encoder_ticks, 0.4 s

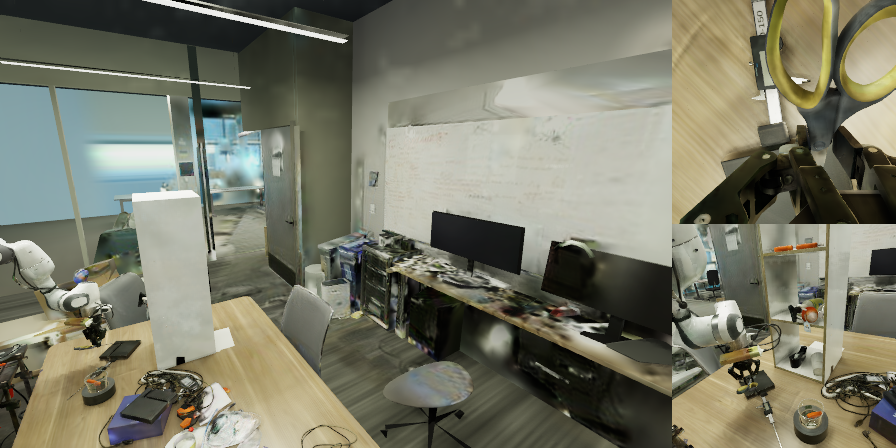R joints 11 32 4 -126 -23 153 -11, 508 133 122, -1 -17 -99, -73 67 -11, 21. Camera 850 -1805 1152, 50 83 -24, 86 -51 0
2176,2417,2099,617,1783,3792,1924,21

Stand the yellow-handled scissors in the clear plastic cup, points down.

2165,2397,2065,730,1690,3432,1771,0
